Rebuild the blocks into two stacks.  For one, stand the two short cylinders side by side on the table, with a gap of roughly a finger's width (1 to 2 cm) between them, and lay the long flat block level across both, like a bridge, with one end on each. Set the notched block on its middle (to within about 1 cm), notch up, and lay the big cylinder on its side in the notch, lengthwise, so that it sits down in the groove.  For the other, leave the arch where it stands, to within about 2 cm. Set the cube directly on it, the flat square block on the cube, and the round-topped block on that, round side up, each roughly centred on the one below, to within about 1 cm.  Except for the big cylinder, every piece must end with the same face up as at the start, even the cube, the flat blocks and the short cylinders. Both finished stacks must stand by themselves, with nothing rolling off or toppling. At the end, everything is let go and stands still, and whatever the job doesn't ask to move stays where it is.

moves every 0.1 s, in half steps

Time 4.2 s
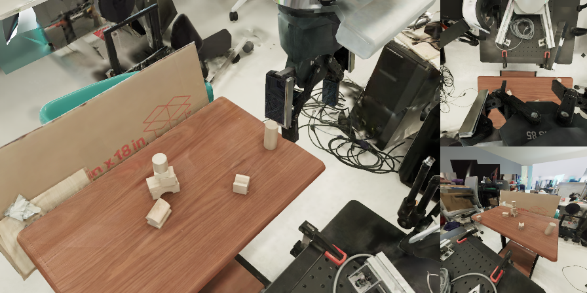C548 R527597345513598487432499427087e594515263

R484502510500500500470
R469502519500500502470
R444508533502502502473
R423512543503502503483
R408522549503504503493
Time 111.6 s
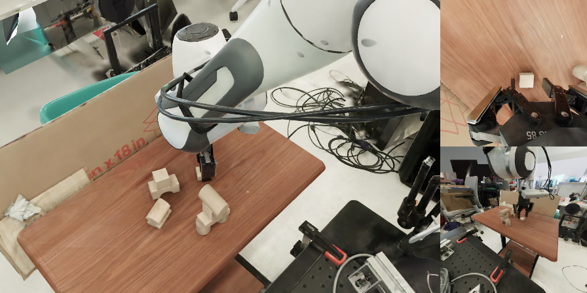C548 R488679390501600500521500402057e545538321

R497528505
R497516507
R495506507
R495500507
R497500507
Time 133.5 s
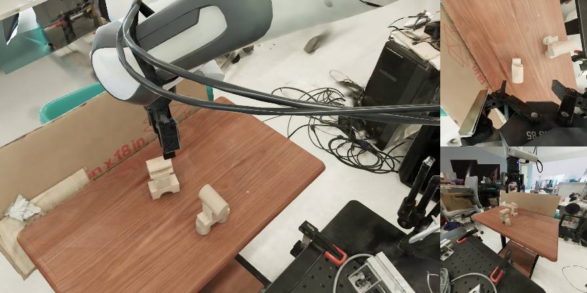C548 R470642377501600500538499408087e551526305

R493504506
R495504505
R497504505
R497504503
R497504503
R497504503
R497504503
R497504503
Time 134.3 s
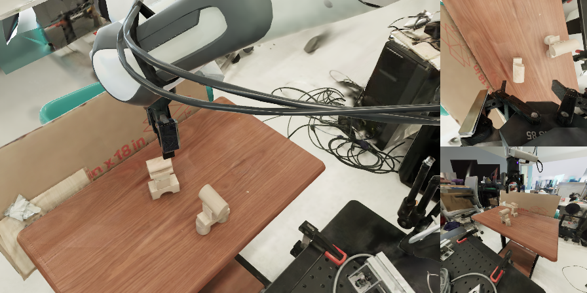C548 R469642377500600500538500408087e551526305

R497504503
hold
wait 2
R498498502
R498496502
hold
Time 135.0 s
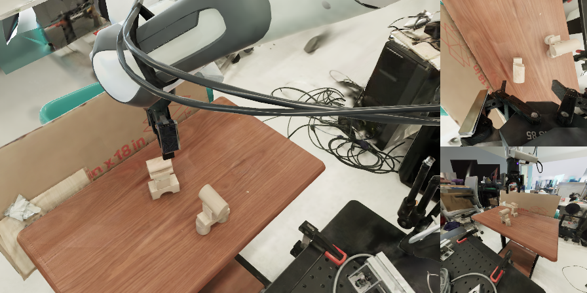C548 R469642378500600500538500408087e551526306

hold
hold
hold
hold
hold
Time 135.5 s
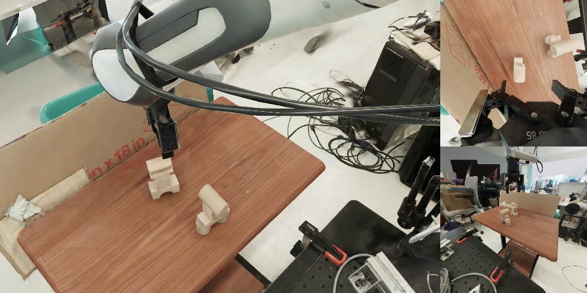C548 R469642378500600500538500408087e551526306

hold
hold
hold
hold
hold
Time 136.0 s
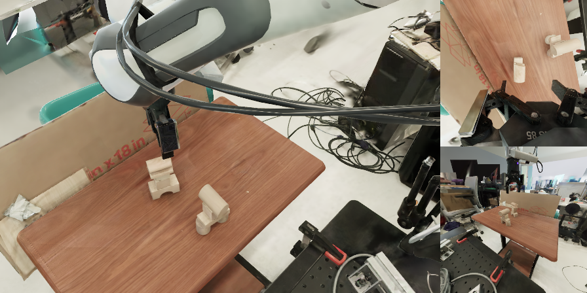C548 R469642378500600500538500408087e551526306

done
